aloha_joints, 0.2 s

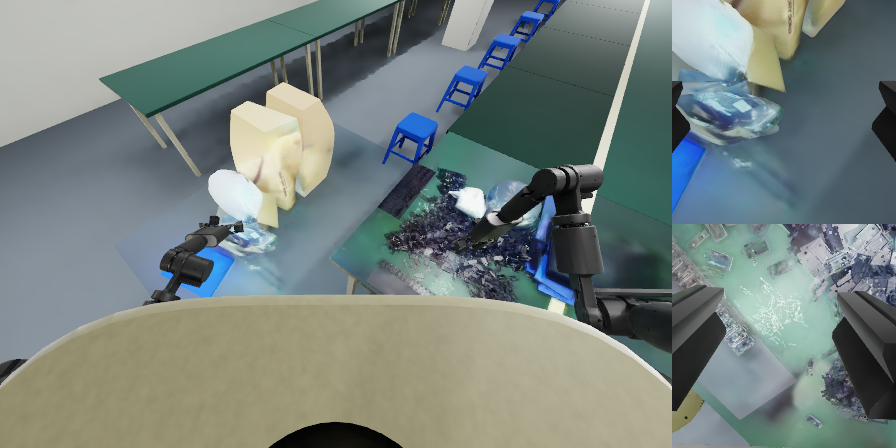R joints -70 59 90 -100 33 115 -5, 467 -445 241, 4 0 -100, 20 -98 1, 49. L joints -81 -91 104 -100 20 45 -20, 608 416 186, 75 2 -66, 1 -100 -3, 78. Torso joints 309. Base. Camera 120 0 936, 54 0 -84, 0 -100 0
[-1.413, -1.583, 1.817, -1.751, 0.341, 0.784, -0.354, 1.00, -1.229, 1.036, 1.566, -1.744, 0.573, 2.014, -0.095, 0.64, 0.309, 0.000, 0.000, 0.000]

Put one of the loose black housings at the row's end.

[-1.413, -1.583, 1.817, -1.751, 0.341, 0.784, -0.354, 1.00, -1.219, 1.021, 1.543, -1.739, 0.586, 2.009, -0.124, 0.50, 0.309, 0.000, 0.000, 0.000]
